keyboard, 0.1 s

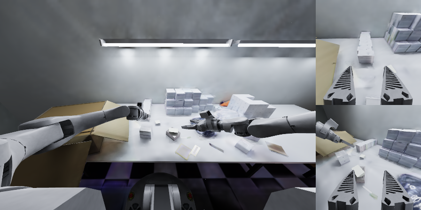R 240 503 558, -54 54 64, 77 0 64, 108. L -133 532 697, 5 66 75, 100 -1 -6, 118. Base. Camera 654, 0 50 86, 100 0 0

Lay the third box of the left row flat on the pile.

L> a1 w8 z2
